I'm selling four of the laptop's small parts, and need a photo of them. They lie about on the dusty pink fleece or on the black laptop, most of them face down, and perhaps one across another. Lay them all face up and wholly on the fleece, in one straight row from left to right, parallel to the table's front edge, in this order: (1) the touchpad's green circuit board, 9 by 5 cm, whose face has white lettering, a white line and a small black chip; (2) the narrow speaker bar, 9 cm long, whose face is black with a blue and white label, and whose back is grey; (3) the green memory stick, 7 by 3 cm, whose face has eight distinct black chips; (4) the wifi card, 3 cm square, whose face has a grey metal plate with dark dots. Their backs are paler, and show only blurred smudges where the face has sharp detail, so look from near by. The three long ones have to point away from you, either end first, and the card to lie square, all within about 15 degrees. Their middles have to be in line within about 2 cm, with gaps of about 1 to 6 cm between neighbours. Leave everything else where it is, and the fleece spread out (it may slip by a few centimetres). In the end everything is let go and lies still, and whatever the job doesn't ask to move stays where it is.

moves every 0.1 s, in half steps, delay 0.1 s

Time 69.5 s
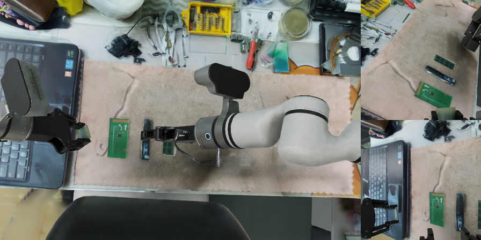C580 R506682266439580502579561498046e606610247 L472690268560580498532473409030e389618229

R511490508499504518500 L531492513503504481500
R511490508499504516500 L530492511503506481500
R509490507499502516500 L530490511505506481500
R509490507499502518500e515522453 L528488512505504481500
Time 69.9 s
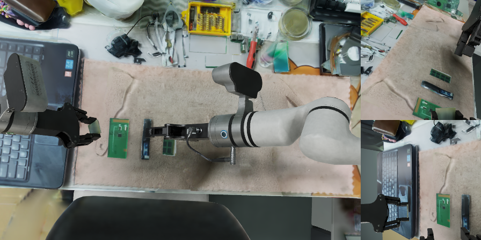C580 R508680267430571503571570499046e611612239 L478688270570571497524473407030e391622229

R509490507499504518500e512526451 L528488512503504481500
R507490503497504519500 L528490510503506481500
R507488503497502519500 L530488509505506481500
R507488503497502519500 L530486509505504481500
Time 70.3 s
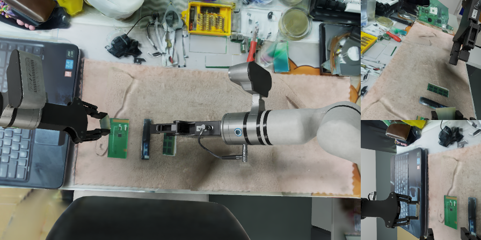C580 R509677269421562504562579499046e613616231 L483686273579561496516474405030e394627229

R505488503497502519500 L528486510505504483500
R503488504499502518500 L528486510507504483500
R503488504499502518500 L528484510507504481500e526528500
R502486502499502520500 L528484508505504481500
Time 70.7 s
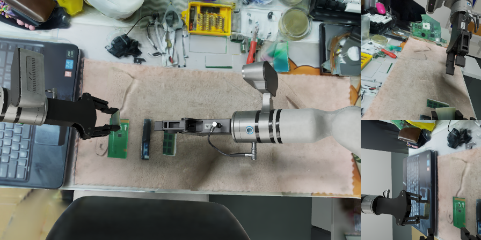C580 R510675270414551504551586499046e612621225 L489683275586551497510477403030e398631229

R503486504499500520500 L528482508505504481500
R502486502497500519500 L526480508507504481500
R500484502497502519500 L526480508507504481500
R500484502499502520500 L525480506505504481500
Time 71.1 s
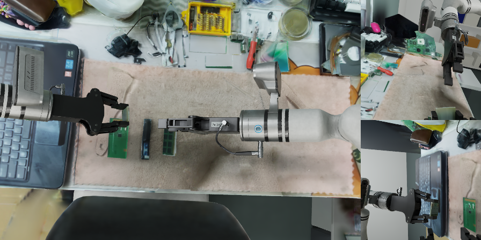C580 R511672271408540504539592499046e610626221 L494679276592539496504481402030e403635230

R500486502499500520500 L525478506505502481500
R498486502499500518500 L523476506507502481500
R498482502499500518500 L521476505507502481500
R498482502499500520500 L519474505507502481500
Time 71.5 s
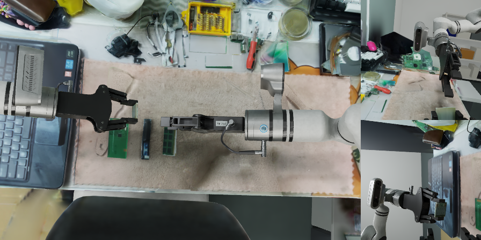C580 R511669271404527504527596499046e607630220 L498674277596527496500486401030e407638231

R496484503501500520500 L519474503507502483500
R494484501501500518500 L519472503507502483500
R496484501499500518500 L516472501507502481500
R498490500500500512500 L510484500504500487500
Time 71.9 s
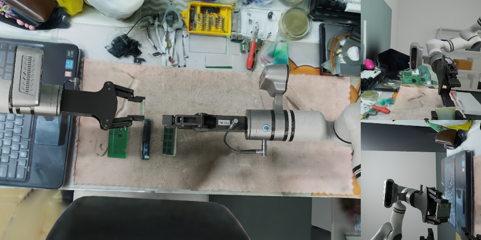C580 R511666272401515504515599500046e603634220 L501669278599515495497493400030e410640233

R496490501500500512500 L508486501502500489500
R494488501500500512500 L508484501504500489500
R494490501500500512500 L508482501504500489500
R496492501501500508500 L506490499503500493500
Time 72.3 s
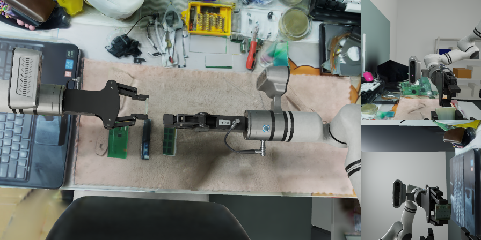C580 R510664272400507504507600500046e601636221 L503665278600508496496496400030e413641233

R498494500501500506500 L504492501503500493500
R498492500501500508500 L506488501503500491500
R496492501500500510500 L506486501503500491500
R496490501500500510500 L506486499505500491500
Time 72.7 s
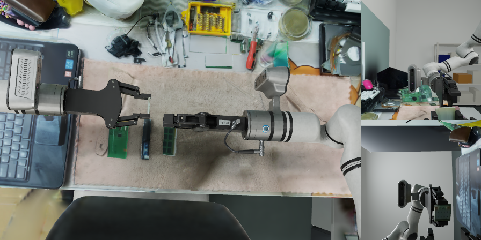C580 R510663272400502504502600500046e599637221 L504663278600503496496498400030e414642233

R496494501501500506500 L504492499503500493500
R498496502 L502496500
hold
hold
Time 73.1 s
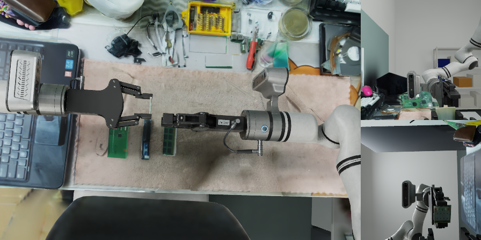C580 R509662272400500504500600500046e597638223 L504662278600500495495500400030e415642234

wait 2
R496498515
R492498528
R493496521
R492496513
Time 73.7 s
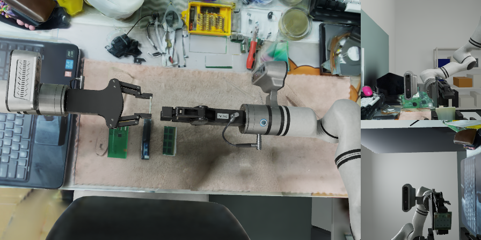C580 R509662275400500504500600501046e596638225 L504662278600500496496500400030e415642234

R490498514
R486498512
R485498510
R485500505
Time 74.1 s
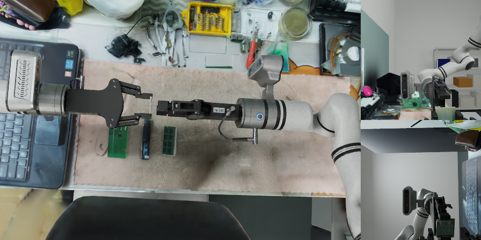C580 R507661278400499504499600501046e595638227 L504662278600500496496500400030e415642234

R484500501
R484502499
R484502499
R486502500
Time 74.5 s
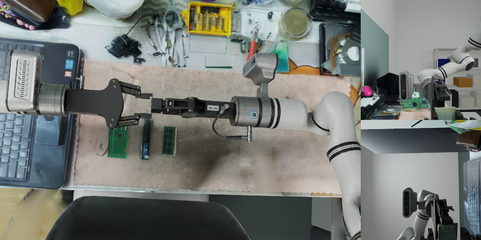C580 R504661278400499505499600501046e594639228 L504662278600500496496500400030e415642234

R492500499
hold
hold
hold
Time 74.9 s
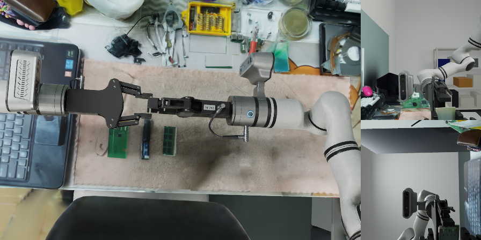C580 R503661278400499504499600500046e594639228 L504662278600500496496500400030e415642234

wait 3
R500502500500500500460
R500500500500500500460
R500500500500500500466
R500500500500500500471
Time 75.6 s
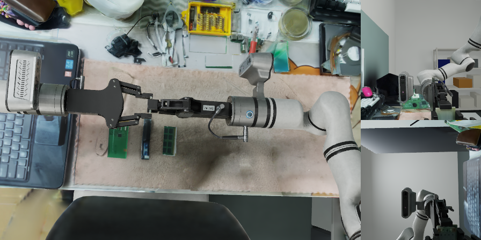C580 R502662278400500504500600500030e594639228 L504662278600499495495500400030e415642234

R500498500500500500471
R500498500500500500471
hold
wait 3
L500502500500500500514
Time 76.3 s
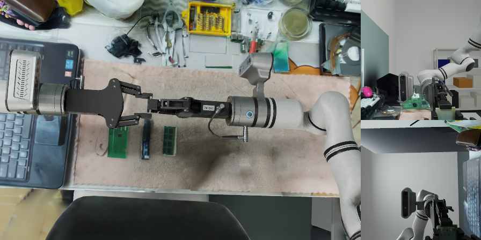C580 R502662278400500504500600500030e594639228 L504662278600499496496500400030e415642234

L500502500500500500514
L500500500500500500511
L500496500
R523520494498502488490 L478496502
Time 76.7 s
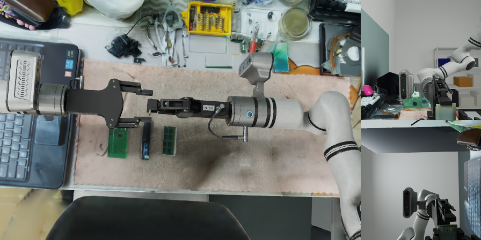C580 R502661278400499504499600500030e595638227 L504662278600500496496500400043e415642234

R545534489498502478490 L456498501500500502500
R550548486499500468490 L448504504500500512500
R542552485498500462490 L454506501501500518500
R538554486499500460490 L454508503501500520500
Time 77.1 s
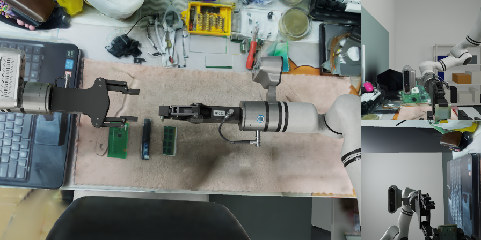C580 R510669275402519504519598498030e602634224 L496662278600507495495500400043e410639234

R539554488501502459490 L454512503501500520500
R539554488500500462490 L454512503501498520500
R538552486500500462490 L454512501501498520500
R537552488501500459490 L454514501501500520500
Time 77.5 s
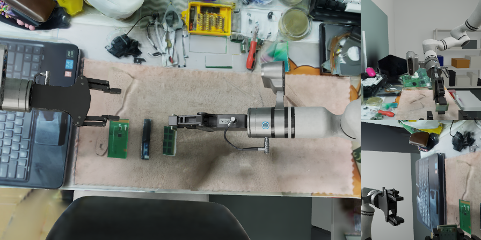C580 R517679272410544504544590497030e609626222 L487665279598520495495499400043e403635232

R535550488501500459490 L454514503502500522500
R537550492501500459490 L456514503502500522500
R535548492502498461490 L458514503501500520500
R533548493502498461490e507470531 L460514501501500520500
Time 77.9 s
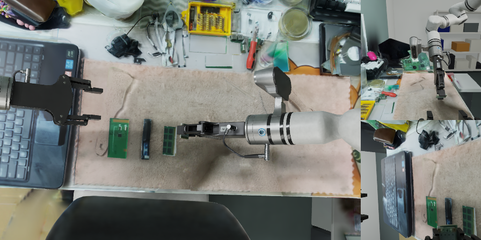C580 R523689268426567503567574495030e614618226 L479667279594534495495499400043e398629232

R531548493502498461490 L462512502501500520500
R528546495504496461490 L466510502501500520500
R524542498504496461490 L468510501501500520500
R518538501504496463490 L474508500501500520500
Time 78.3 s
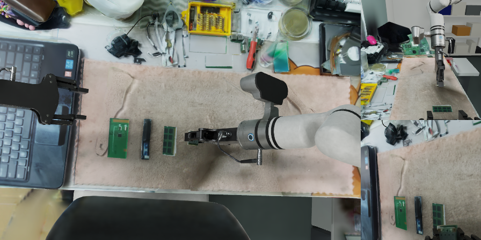C580 R529699266448585502585552493030e612614234 L472669279588547495495499400043e394624232

R516536499502494463490 L476510502502498522500
R510530498502494463490 L480508501502500522500
R506524499502494461490 L482508499501500520500e492486501
R500518500500494464490 L486506500501500520500e492488503
